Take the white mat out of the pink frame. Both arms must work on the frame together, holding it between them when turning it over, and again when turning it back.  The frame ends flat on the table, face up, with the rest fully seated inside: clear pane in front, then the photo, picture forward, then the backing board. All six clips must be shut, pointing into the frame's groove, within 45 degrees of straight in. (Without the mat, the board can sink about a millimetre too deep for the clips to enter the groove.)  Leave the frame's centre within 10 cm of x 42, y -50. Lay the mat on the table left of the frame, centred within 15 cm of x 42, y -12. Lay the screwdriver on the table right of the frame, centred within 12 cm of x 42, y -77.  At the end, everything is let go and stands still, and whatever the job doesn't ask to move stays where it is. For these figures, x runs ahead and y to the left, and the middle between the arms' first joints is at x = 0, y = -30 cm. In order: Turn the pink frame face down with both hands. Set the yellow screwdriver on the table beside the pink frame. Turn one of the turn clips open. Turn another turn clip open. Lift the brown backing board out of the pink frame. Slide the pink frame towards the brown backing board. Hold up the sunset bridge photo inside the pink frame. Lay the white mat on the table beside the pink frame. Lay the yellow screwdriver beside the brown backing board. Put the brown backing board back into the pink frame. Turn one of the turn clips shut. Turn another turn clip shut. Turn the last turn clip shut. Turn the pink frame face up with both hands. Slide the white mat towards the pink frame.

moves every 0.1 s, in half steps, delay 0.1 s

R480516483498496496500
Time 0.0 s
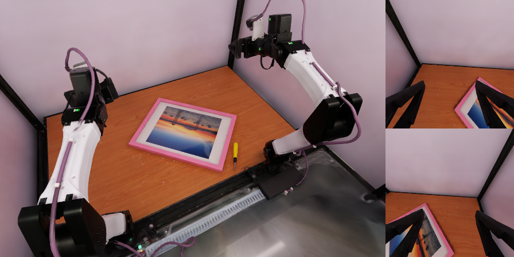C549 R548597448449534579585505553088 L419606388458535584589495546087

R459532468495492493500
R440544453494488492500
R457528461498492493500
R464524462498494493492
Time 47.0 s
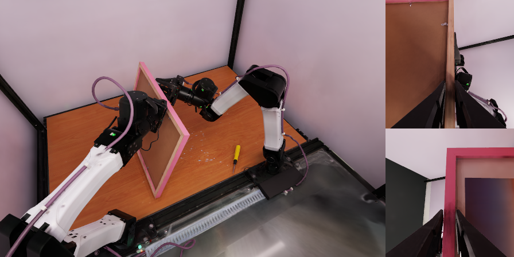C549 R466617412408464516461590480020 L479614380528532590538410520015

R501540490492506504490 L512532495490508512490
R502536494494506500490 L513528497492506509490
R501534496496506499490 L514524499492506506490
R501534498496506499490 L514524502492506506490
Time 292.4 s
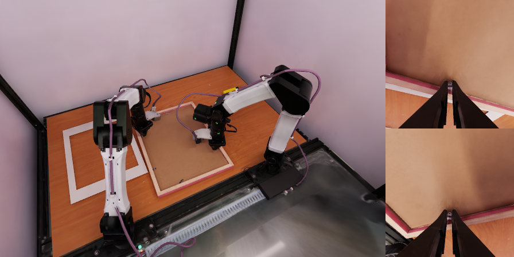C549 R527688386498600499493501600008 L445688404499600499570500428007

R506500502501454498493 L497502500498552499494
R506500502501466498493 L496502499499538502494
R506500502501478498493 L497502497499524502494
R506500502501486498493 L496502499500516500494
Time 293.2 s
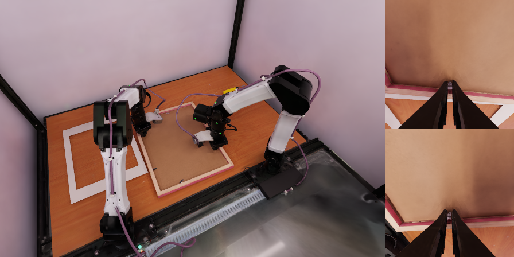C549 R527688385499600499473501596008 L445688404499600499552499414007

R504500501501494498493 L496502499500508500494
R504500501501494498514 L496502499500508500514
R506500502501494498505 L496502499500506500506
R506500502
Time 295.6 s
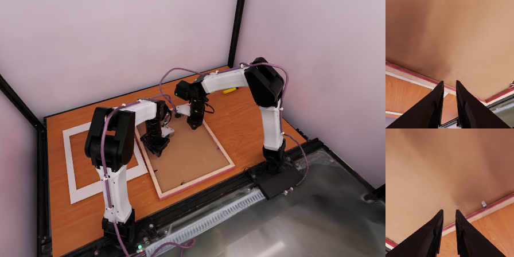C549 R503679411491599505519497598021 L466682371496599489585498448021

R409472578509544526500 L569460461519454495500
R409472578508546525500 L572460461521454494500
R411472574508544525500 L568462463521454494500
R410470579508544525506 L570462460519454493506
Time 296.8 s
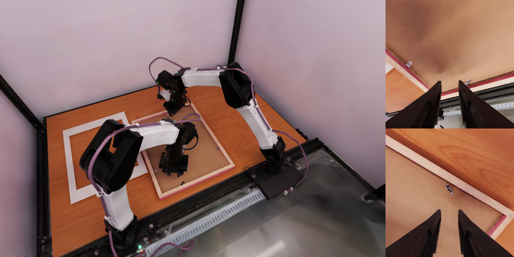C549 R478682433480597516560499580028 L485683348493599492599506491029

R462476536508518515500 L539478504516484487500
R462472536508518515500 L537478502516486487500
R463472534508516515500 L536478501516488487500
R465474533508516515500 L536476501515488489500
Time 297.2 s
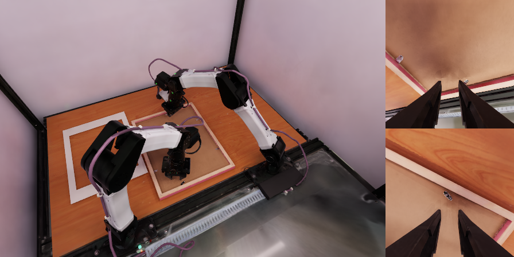C549 R476684436480596518564499577028 L487685346493599493600507497029

R470476530507514514500 L536474504513490487500
R473474527507512514500 L532472509514492486500
R474470525507510514500 L528470510513494487500
R475466523507510514500 L527470512513496487500
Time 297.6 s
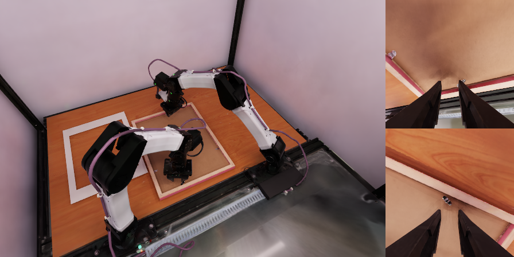C549 R474685437480596518567500574028 L488686345493600493600507501029

R475464523508508512500 L527468512513498487500
R476466522508508512500 L527468512513498487500
R478468520508508512500 L527468512513498487500
R483472517507506511500 L524470512512498489500
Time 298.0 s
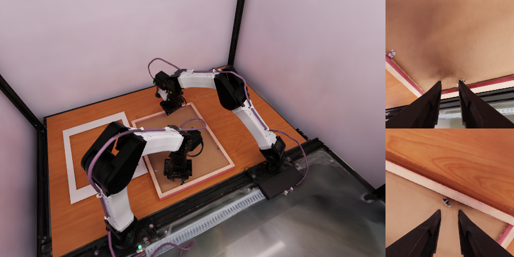C549 R473684438479596519568500573028 L489685345494600495600506502029

R486478514505504509500 L518480510508498491500
R488482511505502507500 L510490506
R491484508503500505500 L508496506
R495490503 L505498504
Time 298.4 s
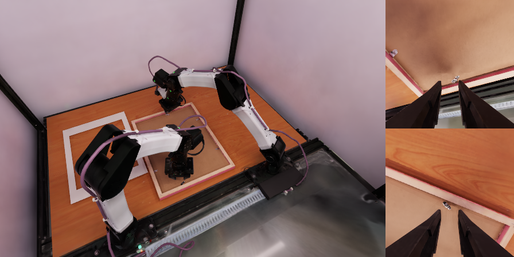C549 R472682439477595522570501572028 L490683346498600498600502503029

R497494500 L503498505
R498496499 L502498504
hold
R500496497
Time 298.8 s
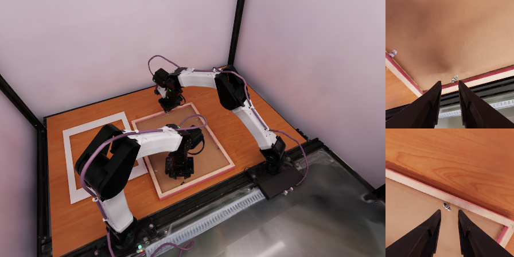C549 R471681440476594522570501572028 L491682346499600499600501503029

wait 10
R500506494500496500500 L505510497499492502500
R501514493500494500500 L511518493499486502500
R499522492500492500500 L512524492499480502500
R502524491500490500500 L513528490499480502500
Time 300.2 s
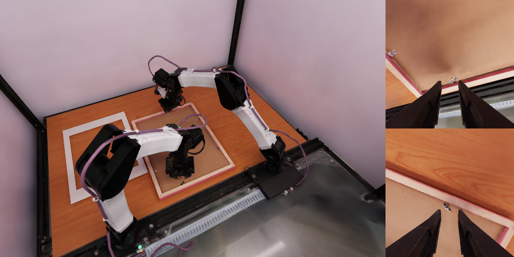C549 R471682440476594522569501572028 L492682346499600499600501506029

R499518492500490500500 L510528488499480502500
R500518494500492500500 L505530488497486503500
R498516496 L497532487496490505500
R501520496 L493536486496494505500
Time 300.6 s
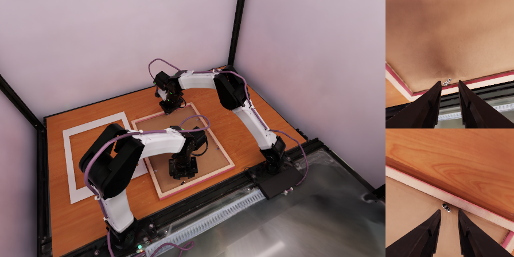C549 R472685439475594522567500574028 L494684347500600501599500513029

R502520494 L490534484496496505500
R501516496 L490528484496496505500
R500510497 L493520486496498505500
R501510496 L492518488496498505500
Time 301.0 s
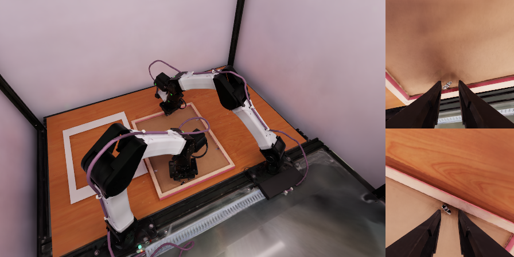C549 R472686439475594522567500574028 L494686347500600501599500514029

R501510496 L492518485495498506500
R502510494 L490518487496498505500
R503510497 L492516488496498505500
R503508497 L492510491
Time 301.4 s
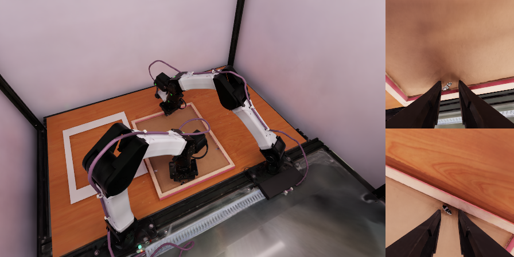C549 R472686439475594522567501575028 L494688346499600500599501515029

R501504498 L495504493
R501504498 L495504493
R501504498 L495504493
R503504500 L497504495
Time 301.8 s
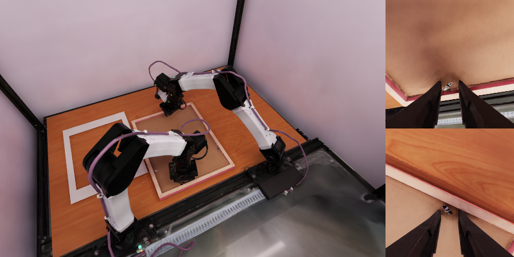C549 R472687439474594522566501575028 L494688346499600500599501515029

L497504495
L497504495
L497504495
L497504495
L497504495
L497504495
L497504495
R501502498500486500500 L495504493497518503500
R504502498500470500500 L495504493497536503500
R504502498500456500494 L497504495497552503494
R504500498498448499494 L498504493497560500494
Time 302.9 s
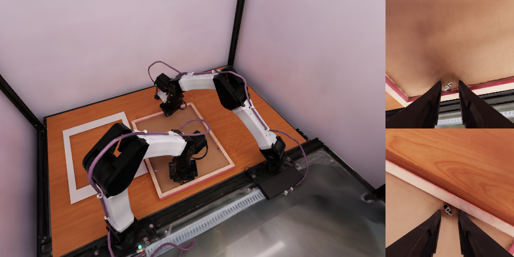C549 R471687439473594520561500580028 L494688346499600500600501510028

R506500500498446499492 L498504493496566502492
R506500500498444499495 L496504492497568503495
R503500500498444499493 L495506491496568505493
R501500498498442499495 L495504491496568505495
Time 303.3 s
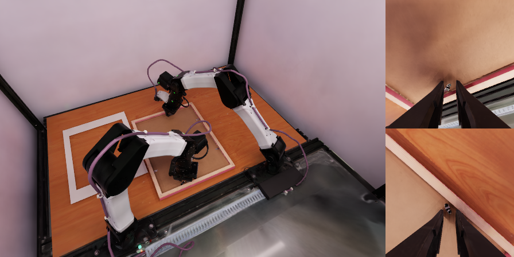C549 R472687439468594513539501592019 L495688346500600501599500483019

R498502499498442499493 L493504489496570505493
R498510496497442497500 L492504491496570505500
R501520493495456496500 L492504491496554505500
R503520490494472495500 L492504491496536505500
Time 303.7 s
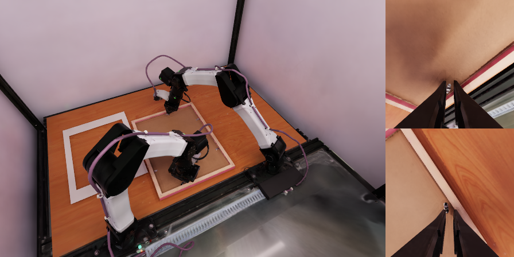C549 R471685440465593507515499599012 L495688346500600501590500456012

R505518488493486496489 L491504489496522505489
R502514491494492498489 L491504489496514505489
R500512494494496498500 L492504491495510503493
R498512496494498498500 L492504491495508503494
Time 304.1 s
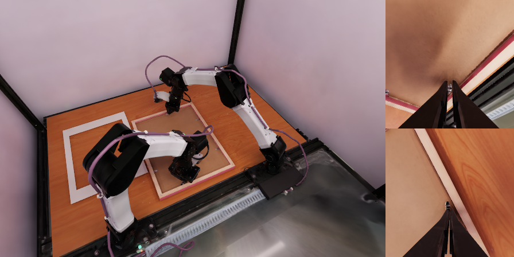C549 R472686439466594503506499600000 L495688346500600501585501448007

R500512497 L492504491495506503494
R500510497 L492504491495504503494
R503504497497516500500 L492504491495486503494
R503504500498532499500 L492502491495470503494
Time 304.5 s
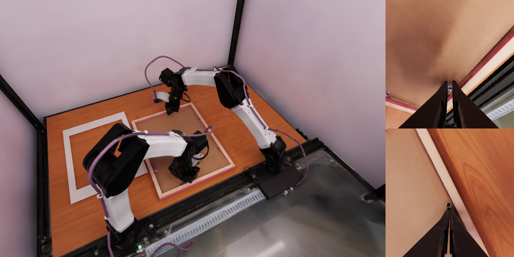C549 R471686439466594501506501600000 L495688346500600501584501445007

R503504500498546499500 L492502491495456503494
R504502501500556497500 L492502491495446503494
R506502502503562497500 L493502489495440503494
R506502502504564495500 L493502489495438503494
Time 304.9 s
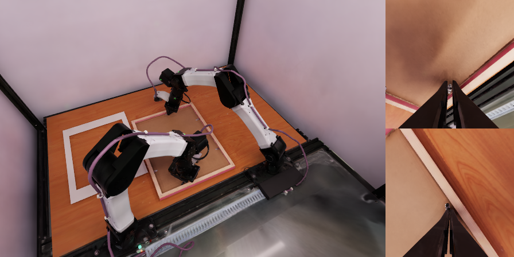C549 R471687439466594504522504597000 L495688346500600502591501458007

R506502502505566497500 L493502489495436503494
R507502501505566497500 L496502489494436500494
R507502501505568497500 L496502489494434500494
R507502501505568497500 L496502489494434500494
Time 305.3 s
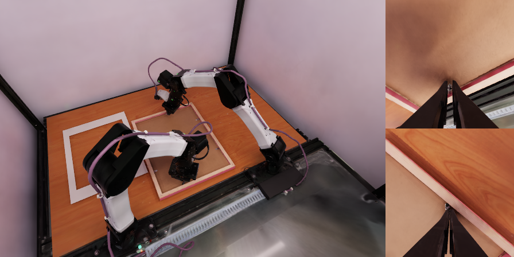C549 R472687440469594513548504588000 L495688346499600502598501481007

R507502501504568498500 L496502489494434500494
R506502500504566498500 L499502489494434500494
R507502501504566498500 L499502489494434500494
R507502501505566497500 L499502489494434500494
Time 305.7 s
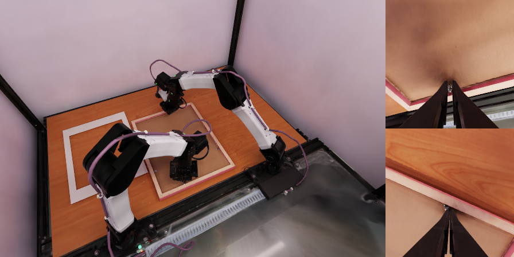C549 R472687440475595520570503571000 L494688346499600502600501507007

R506502502505552497500 L501502490494448500494
R505502504505536497500 L501502490496464499494
R505502504505522497500 L501502490496476499494
R505502504505514497500 L501502490496484499494
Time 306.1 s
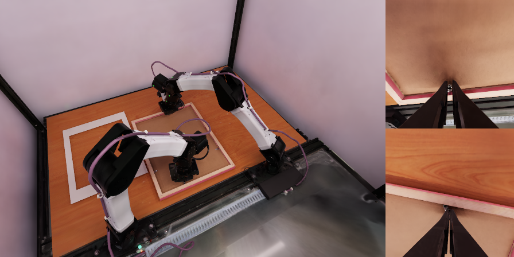C549 R472687439480595525583504556000 L494688346498600502597501526007

R503502503505510497500 L501502490496488499494
R503502503507508495500 L502502491496490499494
R503502503505506497500 L502502491496490499494
R502500501505504497500 L502502491496490499494
